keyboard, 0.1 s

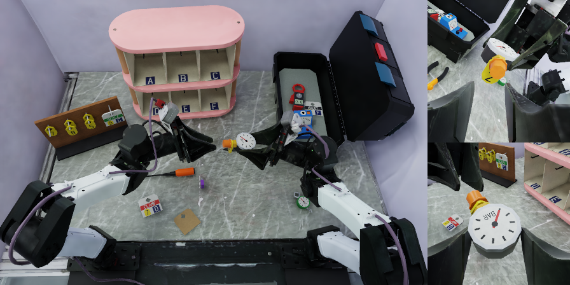R 106 724 440, -92 -9 38, 37 12 92, 54. L 5 713 436, 94 -8 33, 25 -48 -84, 33. Camera 961, 2 85 52, 100 -2 0

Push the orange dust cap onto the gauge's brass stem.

R> x41
